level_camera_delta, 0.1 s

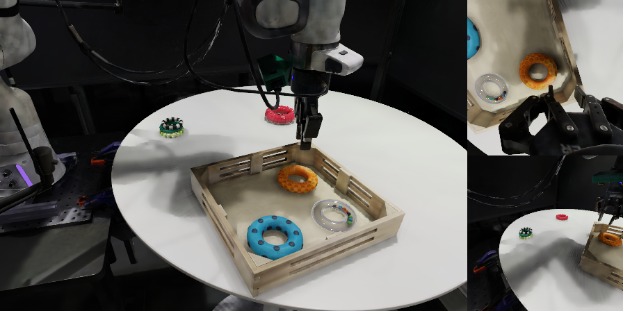R 158 350 609, 2 100 1, -3 -1 100, 43. Camera 434, 1 54 84, 100 -1 0

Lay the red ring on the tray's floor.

R489496546499500502501
